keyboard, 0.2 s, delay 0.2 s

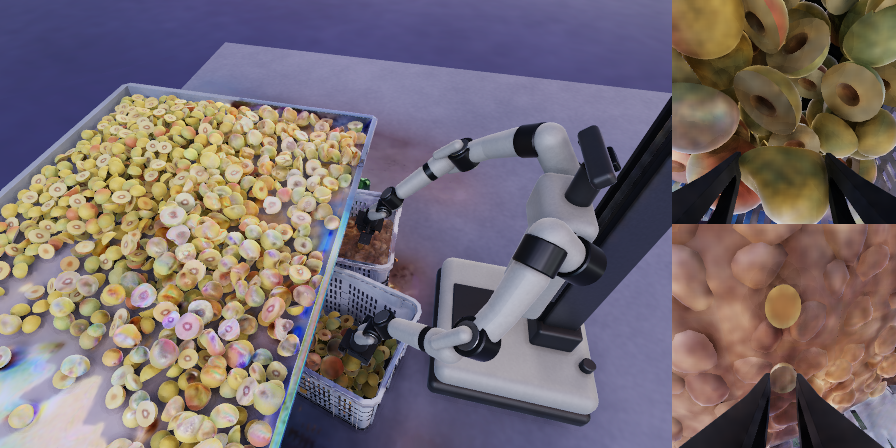R 116 1218 1066, -19 97 14, -95 -21 23, 17. L 63 1251 573, -15 99 -5, 88 11 -46, 56. Camera 1399, 0 74 68, 100 -1 0

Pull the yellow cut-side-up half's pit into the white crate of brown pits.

R> f1 x4 L> f2 x2
